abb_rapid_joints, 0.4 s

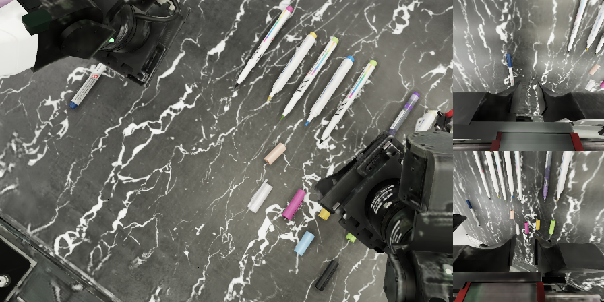R joints 32 100 67 -27 -8 39, 318 -55 84, 36 39 -85, 0 -91 -42, 38. L joints -14 92 63 -40 -8 -15, 318 236 84, 37 4 -93, 5 -100 -2, 32. Camera 178 -4 760, 15 12 -98, 58 -82 -2
T_ROB_R: MoveAbsJ [32.4,100.1,67.2,-27.2,-8.3,38.7], vmax, fine, tool0;
T_ROB_R: g_MoveTo 38.2;
T_ROB_L: MoveAbsJ [-14.1,92.0,62.9,-40.3,-7.6,-15.2], vmax, fine, tool0;
T_ROB_L: g_MoveTo 31.9;

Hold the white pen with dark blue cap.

T_ROB_R: MoveAbsJ [29.3,104.6,71.2,-20.5,-17.3,41.1], vmax, fine, tool0;
T_ROB_R: g_MoveTo 37.9;
T_ROB_L: MoveAbsJ [-3.6,86.0,54.1,-36.2,-2.6,-4.3], vmax, fine, tool0;
T_ROB_L: g_MoveTo 32.0;
